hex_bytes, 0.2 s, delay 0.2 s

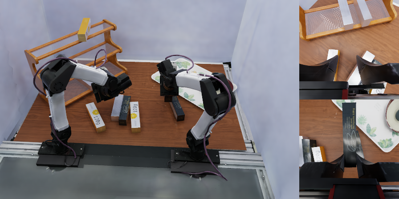R 101 881 1011, 2 71 70, 100 -2 -1, 37. L -237 914 1030, -47 53 70, 84 3 54, 62. Camera 1005, 1 67 74, 100 -1 0

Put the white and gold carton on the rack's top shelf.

96E9599D07BB7CA801FFF78674D77378C7E2807477
